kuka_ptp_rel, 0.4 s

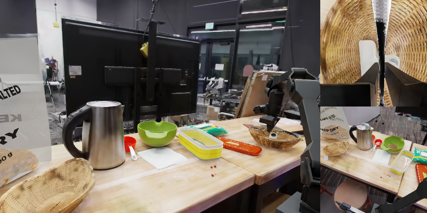R joints -51 135 124 -70 0 -62, 310 -387 83, 10 -13 -99, 19 -97 15, 6. Camera -111 597 339, 79 -58 -18, -58 -81 5

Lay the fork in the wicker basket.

PTP_REL {A1 0.14, A2 -0.03, A3 -0.78, A4 0.67, A5 0.26, A6 0.06}
GRIP(24.2)
